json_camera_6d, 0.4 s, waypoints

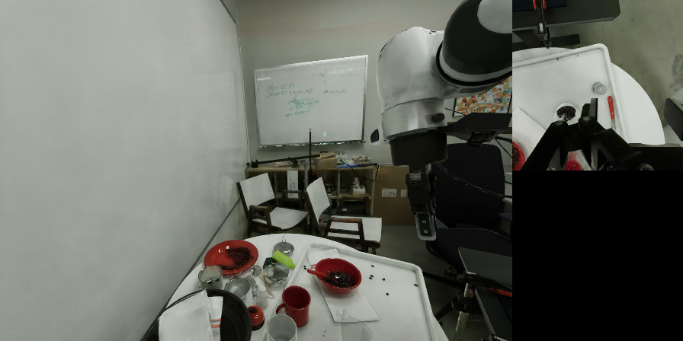R 288 102 346, 6 99 -9, -68 -2 -73, 64. Camera 647, -7 -97 -24
{"arm": {"position": [0.288, 0.102, 0.346], "rotation": [0.729, -0.106, -0.676, -0.681, -0.020, -0.732], "gripper": 0.064}}

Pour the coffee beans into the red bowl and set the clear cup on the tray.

{"arm": {"position": [0.273, 0.145, 0.416], "rotation": [0.602, -0.212, -0.770, -0.790, -0.019, -0.613], "gripper": 0.056}}
